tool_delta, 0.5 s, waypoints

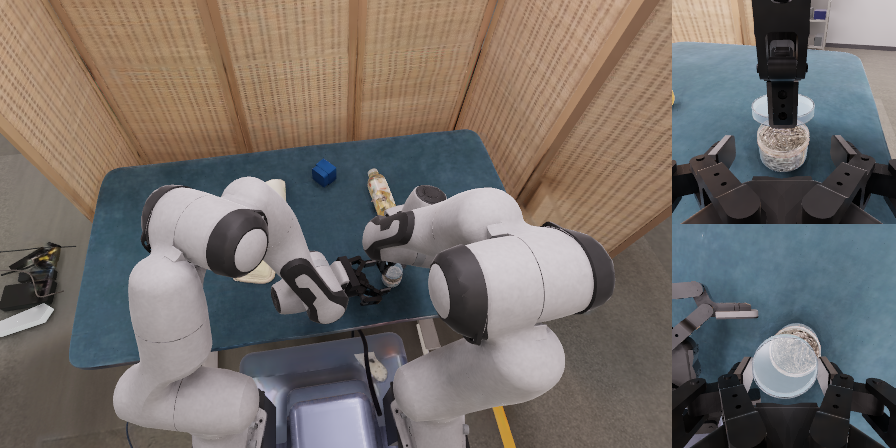R 162 1043 504, -14 99 -6, 90 15 40, 56. L 126 1074 488, 85 38 37, 40 0 -92, 85. Camera 1129, 0 85 53, 100 0 0

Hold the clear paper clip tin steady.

R499503510483500501460 L500500500500500500501
